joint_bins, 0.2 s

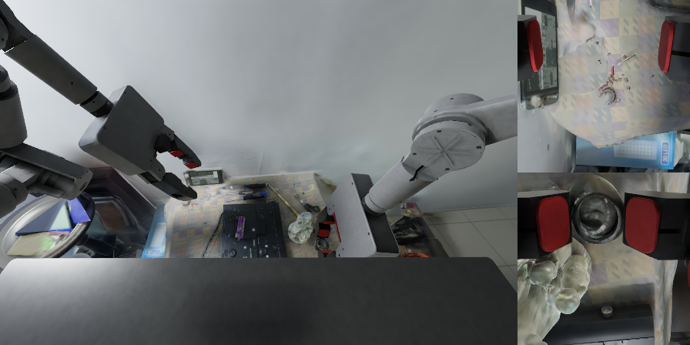R joints 47 84 117 113 -37 34 142, 296 -217 38, -1 4 -100, -100 7 1, 20. L joints -154 -79 126 -113 -74 124 6, 476 212 161, 8 -31 -95, -100 -3 -8, 106. Torso joints 387. Base. Head 0 52. Camera 139 -1 638, 61 -1 -79, -1 -100 1

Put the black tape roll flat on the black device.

133 123 131 127 129 137 126 27 128 128 128 128 128 128 128 255 128 128 128 128 128 128
